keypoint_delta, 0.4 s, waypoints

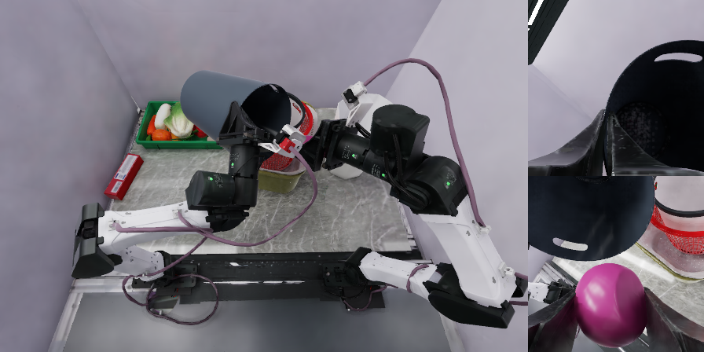R 105 427 329, -65 34 68, 75 41 51, 61. L -46 347 367, 9 -45 89, 66 70 29, 5. Camera 864, 2 86 51, 100 -2 0

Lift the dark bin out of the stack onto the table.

R500501500530515520470482480 L509503501508490493516496496
